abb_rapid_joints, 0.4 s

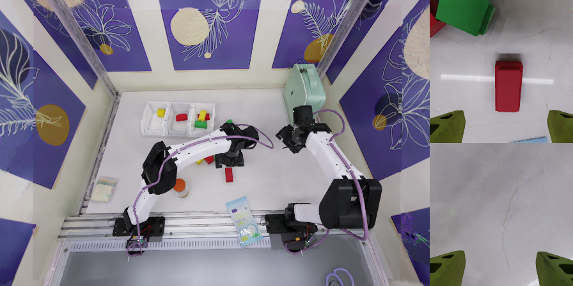R joints -1 78 57 -45 0 45, 317 -314 124, 41 -1 -91, -66 -69 -29, 51. L joints -60 125 112 -75 -3 -62, 227 -64 88, 5 1 -100, 5 -100 -1, 59. Camera -112 -8 853, 51 0 -86, -2 -100 -1
T_ROB_R: MoveAbsJ [-1.3,77.6,57.3,-44.8,-0.2,45.3], vmax, fine, tool0;
T_ROB_R: g_MoveTo 50.5;
T_ROB_L: MoveAbsJ [-59.5,125.4,111.6,-74.6,-2.7,-61.6], vmax, fine, tool0;
T_ROB_L: g_MoveTo 59.3;

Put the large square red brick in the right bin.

T_ROB_R: g_MoveTo 50.4;
T_ROB_L: MoveAbsJ [-60.2,126.9,111.7,-75.1,-0.3,-60.7], vmax, fine, tool0;
T_ROB_L: g_MoveTo 59.9;
